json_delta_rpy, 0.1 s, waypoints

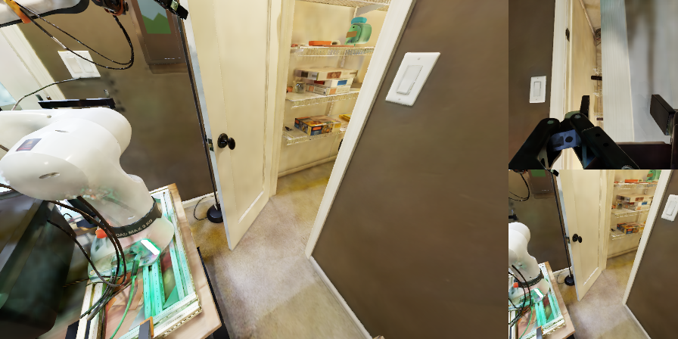R 298 219 1303, 78 -25 -57, 31 95 0, 60. Camera 139 -420 1222, 41 69 -59, 86 -52 -1

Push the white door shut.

{"arm": {"position": {"x": 20.8, "y": -34.5, "z": -2.8}, "rotation": {"roll": 0.0, "pitch": 0.0, "yaw": -7.7}}}
